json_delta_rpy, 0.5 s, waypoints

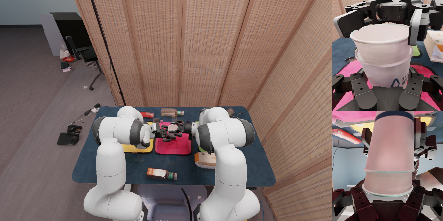R 530 6 170, 15 98 -14, -99 16 3, 65. L 520 -13 92, 15 -94 -31, -99 -16 0, 61. Camera -120 -3 1133, 64 4 -76, 4 -100 -2

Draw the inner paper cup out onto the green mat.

{"right": {"position": {"x": 5.0, "y": -0.9, "z": 47.9}, "rotation": {"roll": -0.3, "pitch": 0.0, "yaw": 0.0}, "grip": 0.76}, "left": {"position": {"x": 0.0, "y": -0.1, "z": 2.2}, "rotation": {"roll": -0.1, "pitch": -0.1, "yaw": -0.1}}}
